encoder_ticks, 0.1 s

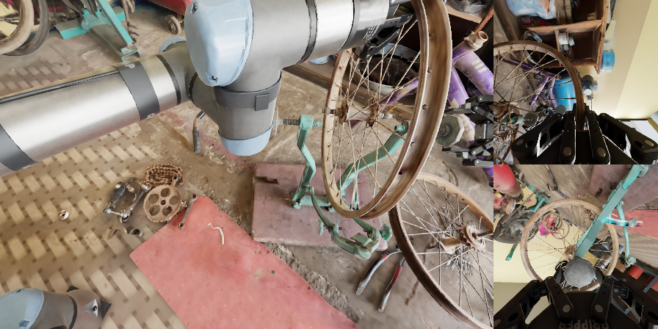R joints -86 -128 -52 -181 169 -36, 591 -275 405, -26 97 0, -80 -21 -56, 76. L joints -120 -106 -80 3 77 -88, 572 -102 624, 73 -68 -5, 1 -6 100, 17. Camera 152 4 751, 54 19 -82, 33 -94 -1
1074,592,1459,-17,3973,1642,76,681,846,1133,2083,2927,1049,17

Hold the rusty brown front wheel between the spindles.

1074,592,1459,-17,3973,1642,76,678,849,1129,2082,2928,1049,0
